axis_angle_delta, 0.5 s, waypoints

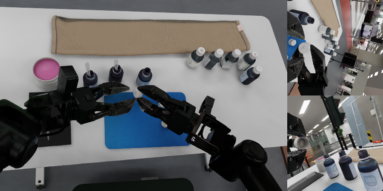R 426 72 171, 59 80 -12, -36 13 -92, 27. L 419 99 178, 30 -92 -25, -88 -37 30, 40. Camera 147 209 855, 36 -20 -91, -8 -98 18

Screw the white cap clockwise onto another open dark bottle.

right position: 0.0 0.0 0.0; rotation: 0.04 -0.48 0.88 0.1; gripper: 1.6
left position: 0.7 -1.8 -0.3; rotation: -0.32 -0.95 0.01 0.1; gripper: 4.1
